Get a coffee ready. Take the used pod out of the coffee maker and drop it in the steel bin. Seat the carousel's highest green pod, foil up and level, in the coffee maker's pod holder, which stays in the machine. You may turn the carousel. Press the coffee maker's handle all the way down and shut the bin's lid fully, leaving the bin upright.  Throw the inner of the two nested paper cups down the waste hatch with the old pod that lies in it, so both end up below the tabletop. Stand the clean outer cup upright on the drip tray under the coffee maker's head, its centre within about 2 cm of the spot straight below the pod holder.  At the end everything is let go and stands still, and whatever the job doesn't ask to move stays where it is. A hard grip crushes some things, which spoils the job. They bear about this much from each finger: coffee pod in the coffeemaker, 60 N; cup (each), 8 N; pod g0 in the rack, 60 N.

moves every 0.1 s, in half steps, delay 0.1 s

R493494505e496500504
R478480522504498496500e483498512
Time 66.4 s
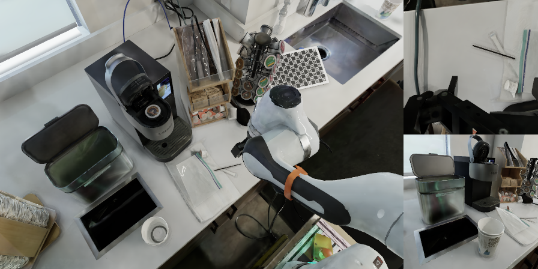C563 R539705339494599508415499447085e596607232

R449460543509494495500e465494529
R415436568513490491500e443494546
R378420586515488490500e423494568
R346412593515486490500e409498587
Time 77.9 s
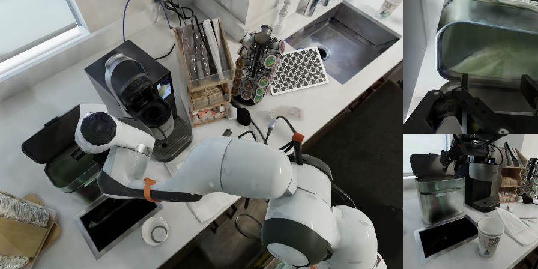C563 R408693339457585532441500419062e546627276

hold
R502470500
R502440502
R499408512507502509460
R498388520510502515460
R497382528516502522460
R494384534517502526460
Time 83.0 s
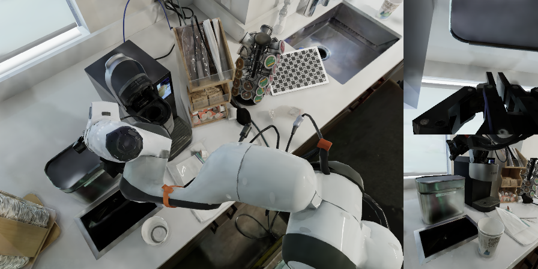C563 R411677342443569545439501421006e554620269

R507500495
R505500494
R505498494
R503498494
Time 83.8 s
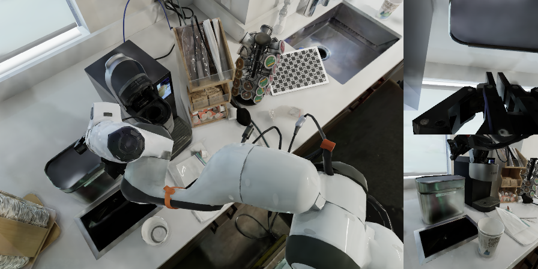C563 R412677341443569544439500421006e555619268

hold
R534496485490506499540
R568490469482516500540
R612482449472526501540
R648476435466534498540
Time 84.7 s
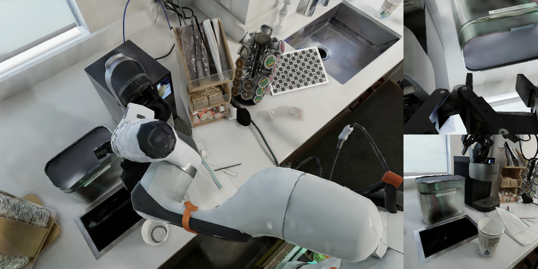C563 R436673329449579535423477440057e570609250

R676486490466544515514
R671488514466544521506
R662492543467546529500
R652494562468546533500
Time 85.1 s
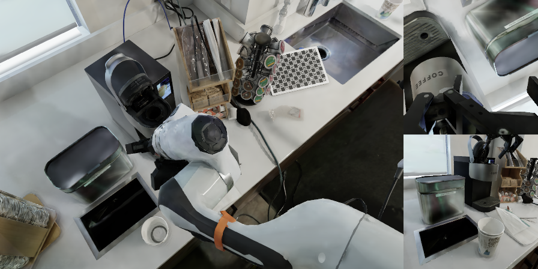C563 R461671329450581532415461465076e582607233

R643496577470546537500
R634496586472546541500
R627496594473546545500
R624496599475546546500
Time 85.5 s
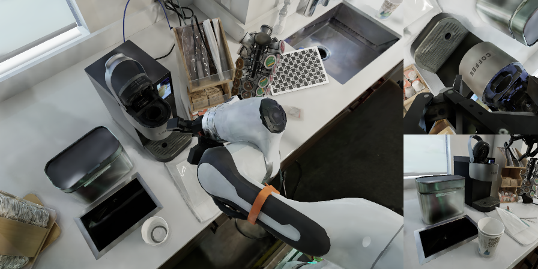C563 R485671341443576532419441495076e590607227

R622496603475546546500
R622494605475546544500
R618494605480548542500
R616494607480550538500
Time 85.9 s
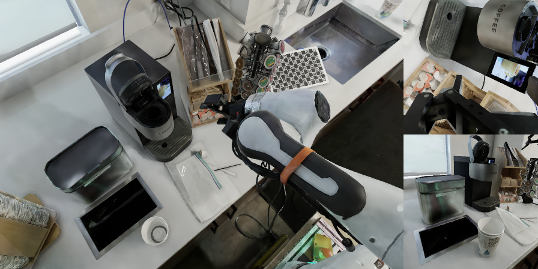C563 R506671357435566537438425523076e595607229

R613500608484554535500
R613504612487556529500
R616512619492562523500
R618516623492564517500
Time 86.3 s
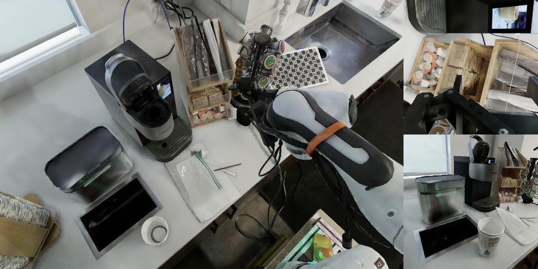C563 R525671371435557551462418543076e597607231

R618516627497568514500
R615514631497572510500
R615514635499574508500
R612516636499574506500
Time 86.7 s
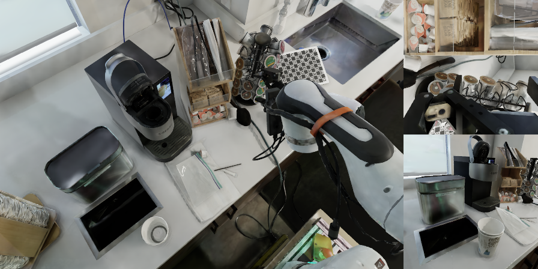C563 R545674385452553570487417554076e594607237

R601514627500566504500
R590512620502558502500
R568508602502546500500
R553502588502536498500
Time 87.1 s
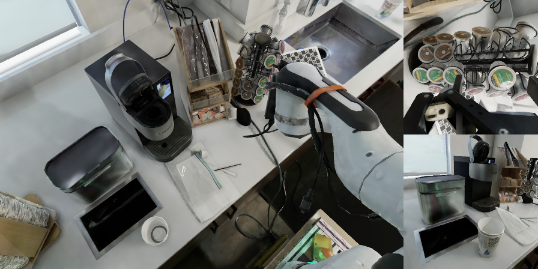C563 R560677398475553581508418556076e588607248

R539496570502526498500
R526494557502518496500
R518492544502512496500
R510490535502508496500
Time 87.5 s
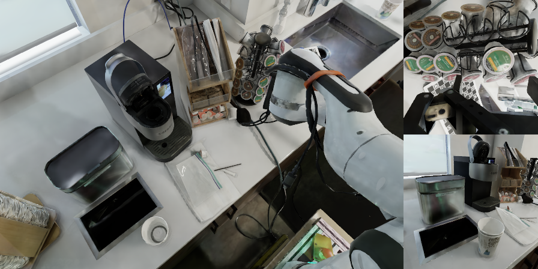C563 R565678405484553583515418555076e584608255

R507490531502506496500
R505490527502504496500
R505490527
R505490527
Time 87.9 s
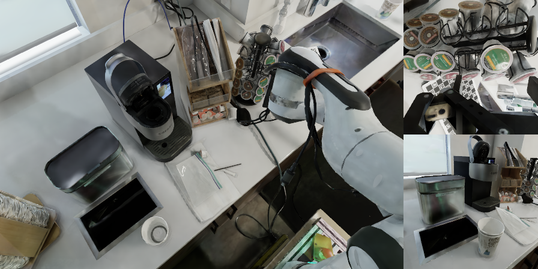C563 R566678406486553584516418554076e583608256

R504494523
R500498516
R499500510
R498500504
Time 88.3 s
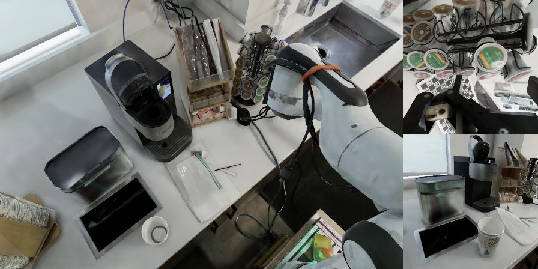C563 R567677409487552584515417554076e582609258

hold
R498498496
R498498496
R500498496
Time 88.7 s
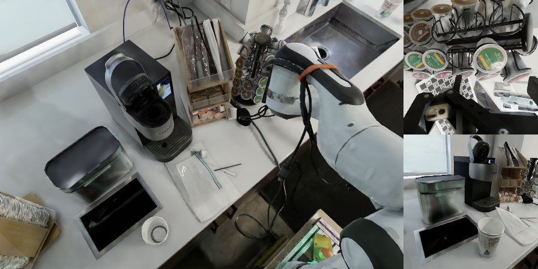C563 R567677409488552584515417554076e581609259

R500498496
R500500496
R499500494
R499500494
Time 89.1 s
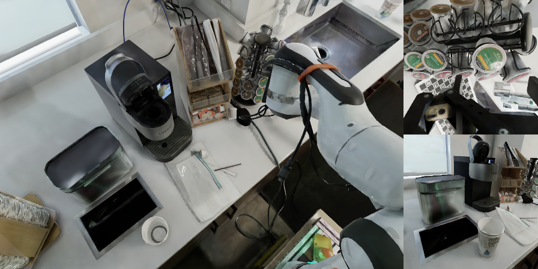C563 R567677410488552585515417553076e581609259

R499500494
R495508508500502504500
R490516521497506508500
R487522533497508510500
R484526543497510510500
R484524543497508508500
R486522543497506506500
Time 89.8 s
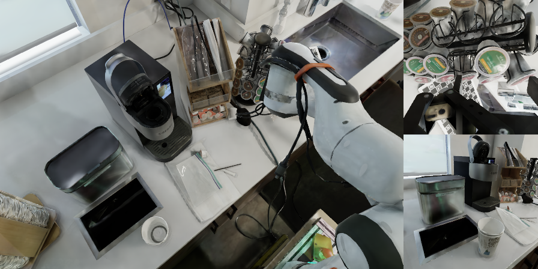C563 R565679411488553584520418554076e580610261

R488518541500506504500
R490514537
R490512535
R493510531
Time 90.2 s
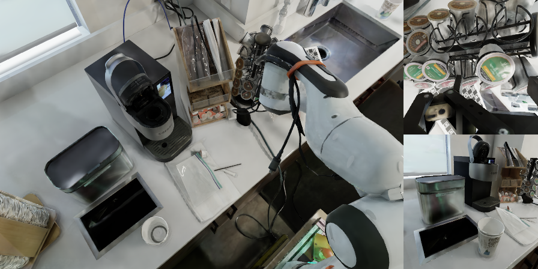C563 R564681415489553584522419554076e577611265

R493510529
R493510529
R495510528
R496508524
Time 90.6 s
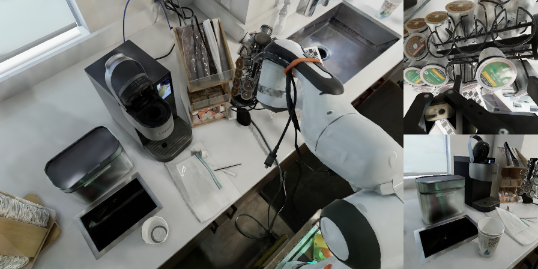C563 R563682417489553584524420554076e576612268

R498506520
R498504516
R499502514
R499502512
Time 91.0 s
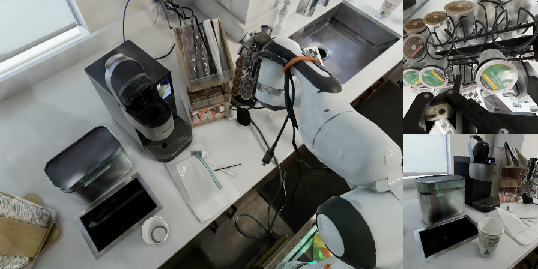C563 R563683418490553584524419554076e575613269

R499502510
R499502506
hold
hold
